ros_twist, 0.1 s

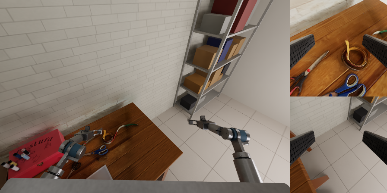R 628 -382 196, 74 3 -67, 3 -100 -1, 93. L 567 390 136, 73 0 -69, 2 -100 2, 92. Base. Camera 49 3 941, 75 0 -66, 1 -100 1

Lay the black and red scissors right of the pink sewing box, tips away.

right_twist: {linear: {x: 0.000, y: 0.000, z: 0.000}, angular: {x: 0.00, y: 0.00, z: 0.00}}
right_gripper: {position: 0.093}
left_twist: {linear: {x: 0.000, y: 0.000, z: 0.000}, angular: {x: 0.00, y: 0.00, z: 0.00}}
left_gripper: {position: 0.092}
cmd_vel: {linear: {x: 0.050, y: 0.000}, angular: {z: -0.07}}
